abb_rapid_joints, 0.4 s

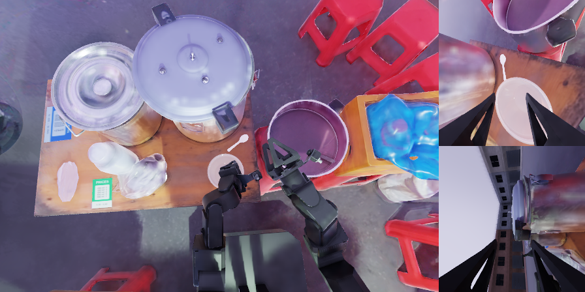R joints -34 -1 18 -118 -115 -57 -10, 511 -12 388, 89 46 4, 0 8 -100, 58. L joints 22 3 -5 96 -16 -66 -62, 492 67 115, 61 -24 -76, -78 -33 -52, 53. Camera 358 131 1068, 23 -1 -97, -8 -100 -1
T_ROB_R: MoveAbsJ [-33.9,-1.1,17.8,-118.1,-115.2,-57.1,-10.0], vmax, fine, tool0;
T_ROB_R: g_MoveTo 58.3;
T_ROB_L: MoveAbsJ [22.5,3.4,-4.6,95.8,-16.1,-65.8,-62.3], vmax, fine, tool0;
T_ROB_L: g_MoveTo 52.9;

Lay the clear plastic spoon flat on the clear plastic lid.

T_ROB_L: MoveAbsJ [32.1,12.2,1.4,79.1,-9.5,-59.1,-79.7], vmax, fine, tool0;
T_ROB_L: g_MoveTo 64.1;
